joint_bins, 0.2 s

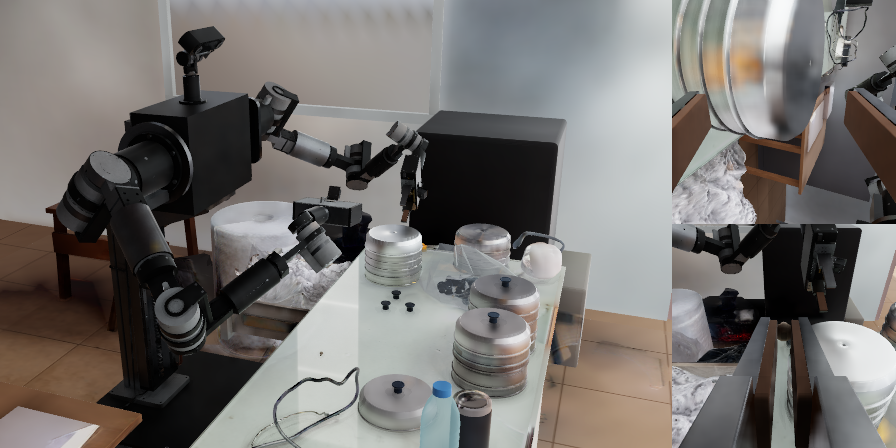R joints -39 62 40 -104 107 47 -44, 436 -50 249, 0 99 -17, 100 0 0, 5. L joints 33 53 119 95 72 78 -51, 513 241 148, 7 -91 -41, 3 -40 91, 56. Camera 1021 -1742 852, -32 88 -34, 94 34 0

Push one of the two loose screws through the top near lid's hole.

128 128 128 128 128 128 129 10 130 131 130 128 132 125 129 197
